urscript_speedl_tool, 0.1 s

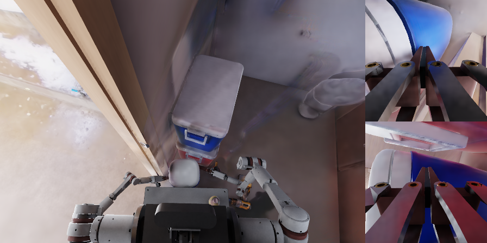R 120 1448 343, -87 25 42, 32 94 9, 0. L -142 1438 267, 53 82 21, -84 54 -2, 0. Camera 1716, -2 89 46, 100 2 0

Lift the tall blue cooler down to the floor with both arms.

speedl(in_tool([-0.012, 0.036, 0.006, 0.00, 0.00, 0.00]), a=5) # right
rq_move(255) # right
speedl(in_tool([0.002, 0.013, 0.032, 0.00, 0.00, 0.00]), a=5) # left
rq_move(255) # left
